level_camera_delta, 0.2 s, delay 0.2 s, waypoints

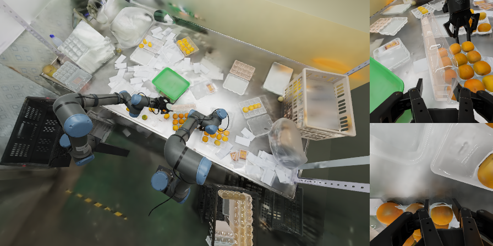R 112 1194 338, -46 89 -4, 8 0 -100, 43. L -104 1084 465, 79 61 7, -9 21 -97, 55. Camera 1223, 0 96 29, 100 0 0

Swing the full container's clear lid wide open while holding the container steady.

R499500500500500500499 L497500510493494500499
